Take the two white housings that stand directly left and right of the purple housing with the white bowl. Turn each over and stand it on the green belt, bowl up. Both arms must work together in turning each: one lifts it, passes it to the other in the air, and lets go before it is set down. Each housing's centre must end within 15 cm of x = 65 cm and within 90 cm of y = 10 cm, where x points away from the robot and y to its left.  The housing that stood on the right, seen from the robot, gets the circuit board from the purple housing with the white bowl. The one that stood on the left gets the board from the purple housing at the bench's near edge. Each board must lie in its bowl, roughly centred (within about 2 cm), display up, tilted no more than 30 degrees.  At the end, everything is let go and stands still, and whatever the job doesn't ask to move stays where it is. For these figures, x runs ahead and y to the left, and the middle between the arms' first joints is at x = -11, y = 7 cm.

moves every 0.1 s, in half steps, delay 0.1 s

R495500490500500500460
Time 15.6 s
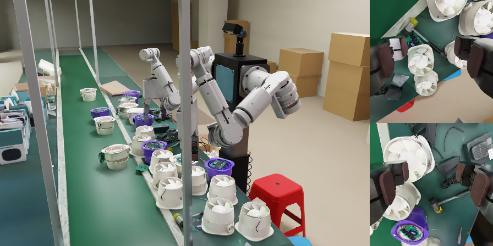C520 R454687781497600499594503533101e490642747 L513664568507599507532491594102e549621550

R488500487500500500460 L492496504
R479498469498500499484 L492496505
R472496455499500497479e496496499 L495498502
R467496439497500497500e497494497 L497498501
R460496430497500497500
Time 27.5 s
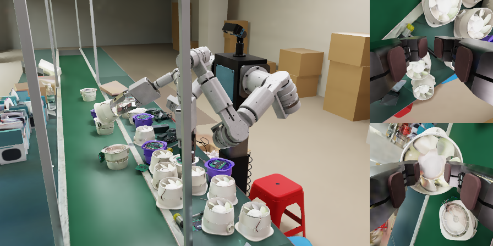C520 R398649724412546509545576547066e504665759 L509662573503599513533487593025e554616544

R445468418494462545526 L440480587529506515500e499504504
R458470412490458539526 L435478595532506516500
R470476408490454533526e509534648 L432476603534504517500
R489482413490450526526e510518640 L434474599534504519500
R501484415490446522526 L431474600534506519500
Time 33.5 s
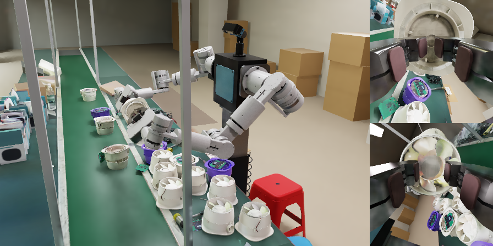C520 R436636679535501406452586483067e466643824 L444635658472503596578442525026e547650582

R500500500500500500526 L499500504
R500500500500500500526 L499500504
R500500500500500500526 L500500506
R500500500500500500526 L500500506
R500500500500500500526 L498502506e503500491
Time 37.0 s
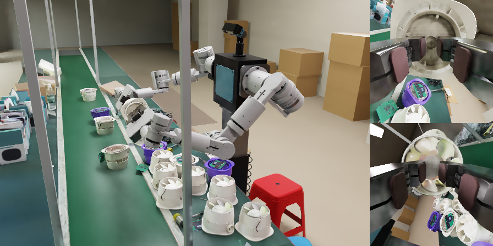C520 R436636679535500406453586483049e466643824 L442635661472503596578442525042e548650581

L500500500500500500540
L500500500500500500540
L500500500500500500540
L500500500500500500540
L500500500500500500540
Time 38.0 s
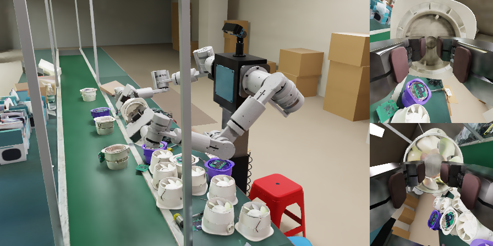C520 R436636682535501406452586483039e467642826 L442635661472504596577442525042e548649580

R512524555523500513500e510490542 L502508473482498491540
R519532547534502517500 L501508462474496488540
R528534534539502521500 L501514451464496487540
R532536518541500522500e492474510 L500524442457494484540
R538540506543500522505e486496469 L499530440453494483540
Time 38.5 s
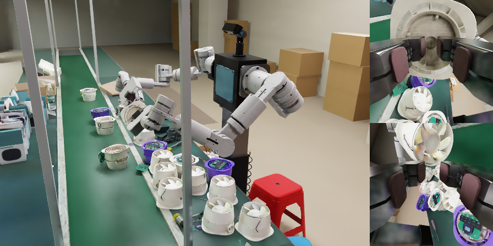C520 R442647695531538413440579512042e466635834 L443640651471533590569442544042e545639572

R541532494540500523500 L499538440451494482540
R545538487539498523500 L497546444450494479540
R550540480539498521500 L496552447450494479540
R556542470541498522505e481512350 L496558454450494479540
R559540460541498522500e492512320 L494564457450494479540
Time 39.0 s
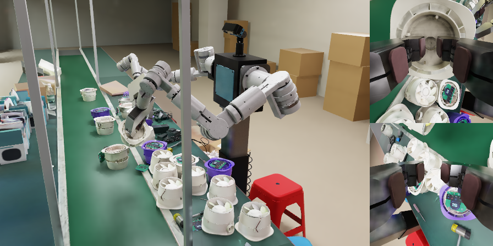C520 R452658693521571433427558538042e463635817 L443653636476571566556455569042e537619567

R567536457537498520500 L496570464452494480540
R570544449539496521500 L494574464452494480540e456438573
R569552447540496519500e562502293 L497580463450494479540e456442590
R565560445540498519500 L496584464452494480540
R562562455536498518500 L499592463456496481540
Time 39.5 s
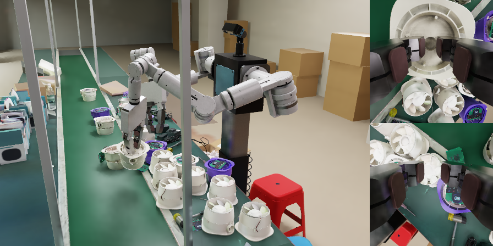C520 R466673683504594466420524555041e469636769 L442674625490596525545481588043e526602583

R552560462531496516500 L502598465459496483540
R530554477524498511500 L505592474474496488540
R521544482517498506500 L507582486488498493540
R507526492508500503500 L505566493494500498540
R506512496504498501500 L503552497498500499540e501534496
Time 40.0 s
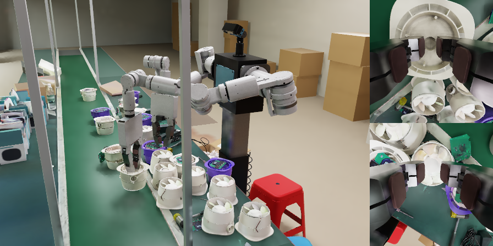C520 R475686676494599488418502557039e482635747 L443697617501600500541499591043e522596603

L503532499501500498540
Re514508492 L502512501500500500540
Re513510494 L501502498500500500540e500506494
L499500497500500500540
L500500500500500500540
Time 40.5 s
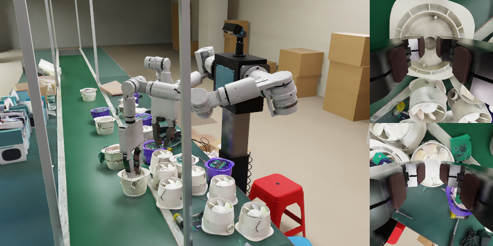C520 R474688676494599489418501557039e484636745 L443703617501600500541499591043e522600602

L500500500500500500540
L500502500500500500540
L500504500500500500540
L500506500500500500540
L500506500500500500540
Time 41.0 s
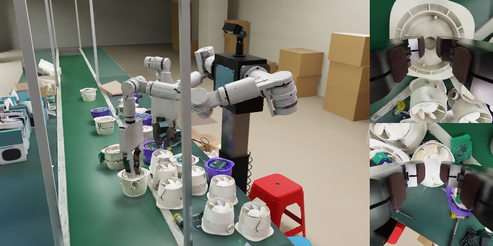C520 R475688675494599489418501557041e484636745 L443703617501600500541499591043e522600603

L500506500500500500540
L500504500500500500540
L500504500500500500540
L500506500500500500540
L500506500500500500540
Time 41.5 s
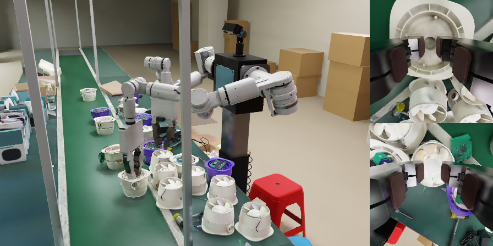C520 R475688675494599489418501557043e484636745 L443705618501600500541499591043e522601603

L500504500500500500540
L499504502500500500540
R500500500500500500505 L500504500500500500540
L500506500500500500540
L500506500500500500540
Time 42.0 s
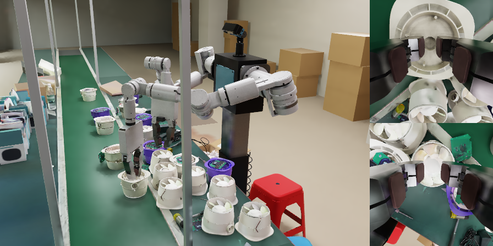C520 R475688675494599489418501557040e485636745 L443706618501600500541499591043e522602603

L500504500500500500540
L500504500500500500540
L500506500500500500540
L500506500500500500540
L500500500500500500540
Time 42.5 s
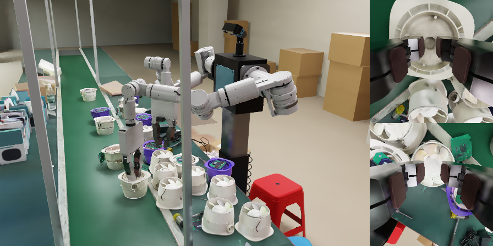C520 R475688675494599489418501557038e485636745 L443707618501600500542499591043e522602603

L500500500500500500540
L500500500500500500540
L502498501500500500540
L503496499500500500540
L502498501500500500540
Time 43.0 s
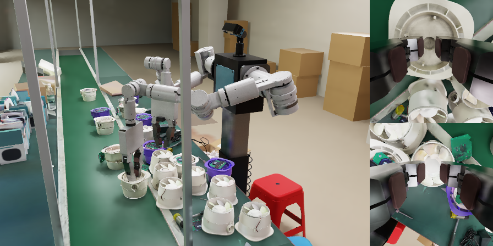C520 R475688675494599489418501557038e485636745 L443706618501600500542499591043e522603602

L500500500500500500482
L500498500500500500482
L500498500500500500491
hold
hold
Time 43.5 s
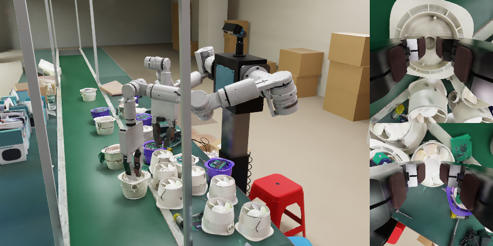C520 R475688675494599489418501557042e485636745 L443706618501600500542499591036e522603602

hold
hold
hold
hold
hold
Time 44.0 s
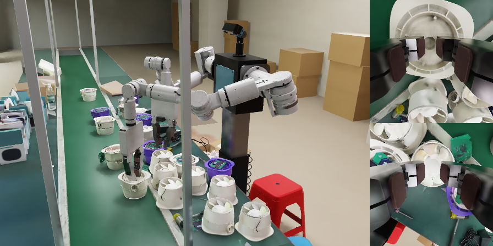C520 R475688675494599489418501557041e485636745 L443706618501600500542499591036e522603602

hold
hold
hold
hold
hold
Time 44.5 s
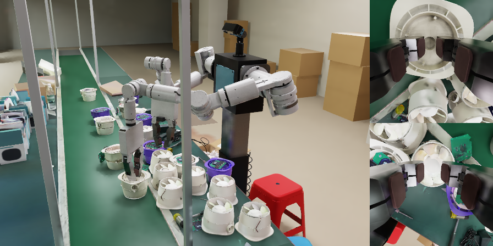C520 R475688675494599489418501557042e485636745 L443706618501600500542499591036e522603602

hold
hold
hold
hold
hold
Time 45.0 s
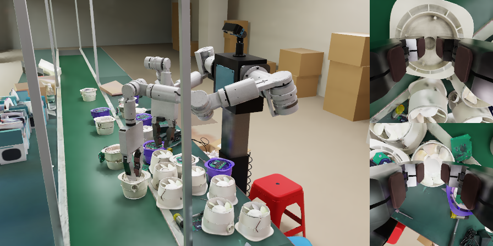C520 R475688675494599489418501557041e485636745 L443706618501600500542499591036e522603602

hold
hold
hold
hold
hold
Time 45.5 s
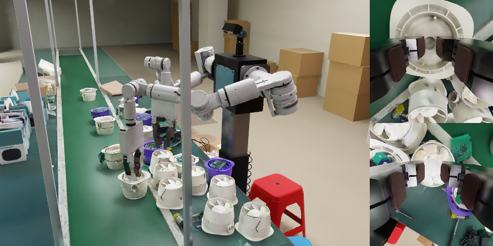C520 R475688675494599489418501557038e485636745 L443706618501600500542499591036e522603602

hold
hold
hold
hold
hold
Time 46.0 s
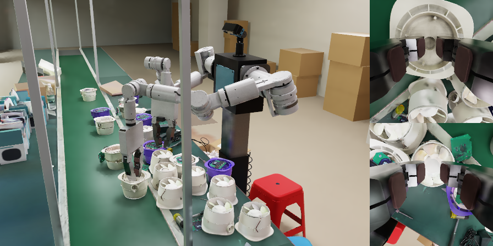C520 R475688675494599489418501557039e485636745 L443706618501600500542499591036e522603602

hold
hold
hold
hold
hold
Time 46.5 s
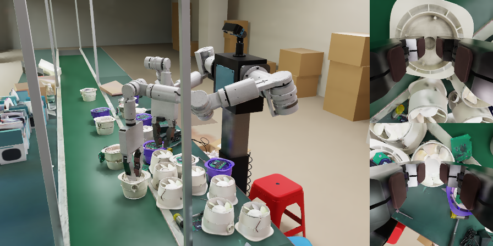C520 R475688675494599489418501557041e485636745 L443706618501600500542499591036e522603602

hold
hold
hold
hold
hold
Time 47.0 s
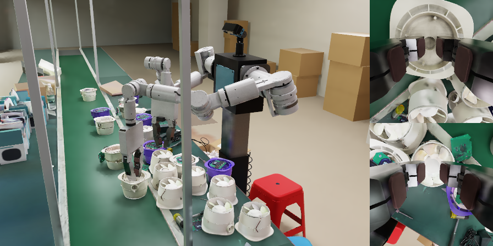C520 R475688675494599489418501557040e485636745 L443706618501600500542499591036e522603602

hold
hold
hold
hold
hold
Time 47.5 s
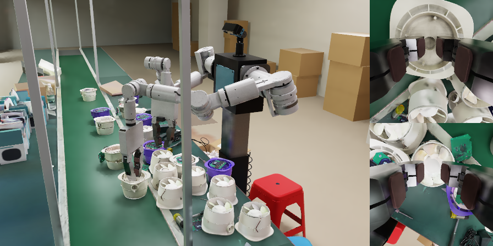C520 R475688675494599489418501557042e485636745 L443706618501600500542499591036e522603602

hold
hold
R500500500500500500505
hold
hold
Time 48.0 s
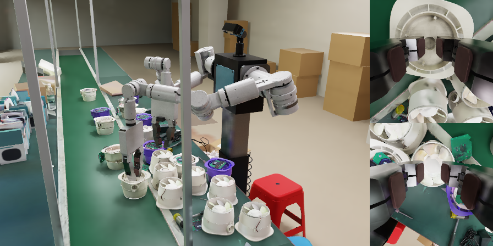C520 R475688675494599489418501557041e485636745 L443706618501600500542499591035e522603602

hold
hold
hold
hold
hold
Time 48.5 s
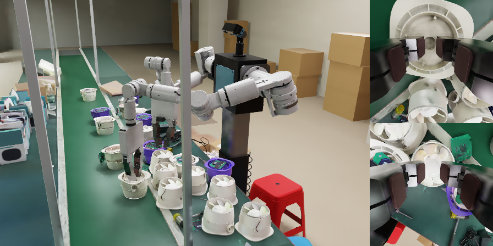C520 R475688675494599489418501557037e485636745 L443706618501600500542499591035e522603602

R500500500500500500505
hold
hold
hold
R500500500500500500505
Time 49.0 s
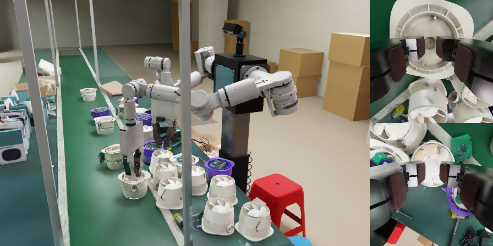C520 R475688675494599489418501557041e485636745 L443706618501600500542499591035e522603602

hold
hold
hold
hold
hold
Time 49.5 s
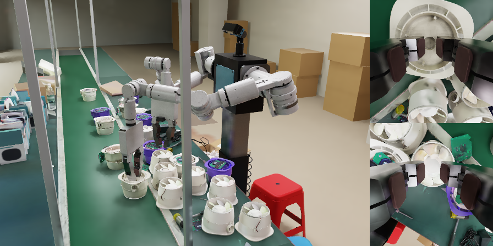C520 R475688675494599489418501557041e485636745 L443706618501600500542499591035e522603602

hold
hold
hold
hold
hold
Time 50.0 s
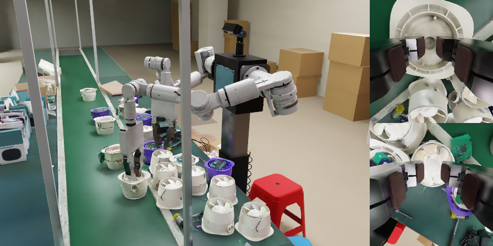C520 R475688675494599489418501557042e485636745 L443706618501600500542499591035e522603602

hold
hold
hold
hold
hold
